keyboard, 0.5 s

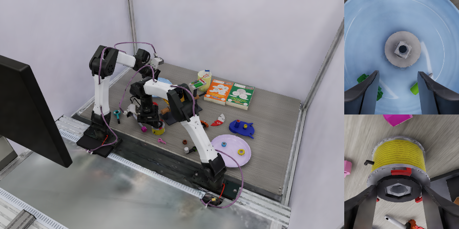R -85 943 933, 2 100 0, -1 0 100, 50. L -109 934 1275, 57 71 41, 59 0 -81, 39. Camera 1006, 0 69 73, 100 0 0

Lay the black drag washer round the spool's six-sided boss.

R> d2 r3 z15 L> x1
